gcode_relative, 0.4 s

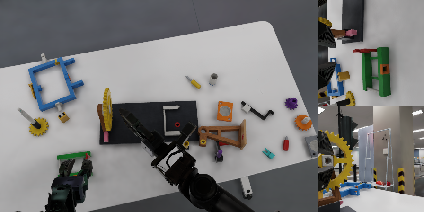R 516 25 147, 82 58 0, 0 0 -100, 21. L 396 173 127, 71 -9 -70, 12 99 0, 27. Camera 149 -28 1099, 36 -7 -93, -18 -98 0

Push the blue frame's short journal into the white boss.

T1 G91 G1 X0.0 Y0.0 Z0.0 A0.0 B0.0 C0.0 S20.9
T2 G91 G1 X52.6 Y4.8 Z-10.2 A-0.7 B2.5 C3.3 S22.0
